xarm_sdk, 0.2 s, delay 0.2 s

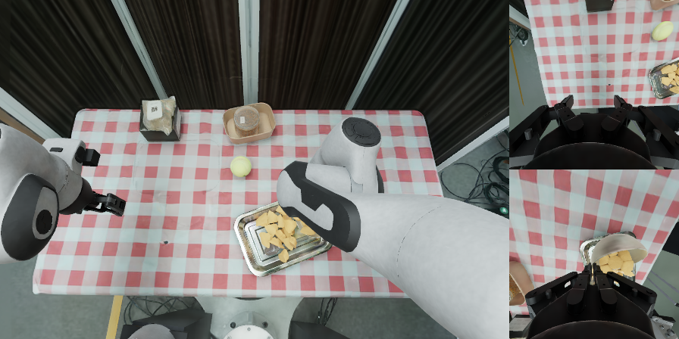R 432 -110 119, -6 13 -99, -96 -27 2, 4. L 306 361 247, 0 0 -100, 5 -100 0, 84. Camera 177 -2 897, 37 5 -93, 11 -99 -1
right.set_servo_cartesian([431.7, -110.3, 118.7, 178.9, 8.0, -74.4])
right.set_gripper_position(38)
left.set_servo_cartesian([306.3, 360.7, 247.2, -179.8, 0.0, 2.8])
left.set_gripper_position(837)

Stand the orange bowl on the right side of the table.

right.set_servo_cartesian([449.6, -139.9, 143.5, 175.3, 28.9, -76.9])
right.set_gripper_position(0)
left.set_servo_cartesian([306.1, 360.9, 247.1, -179.8, -0.1, 2.8])
left.set_gripper_position(836)
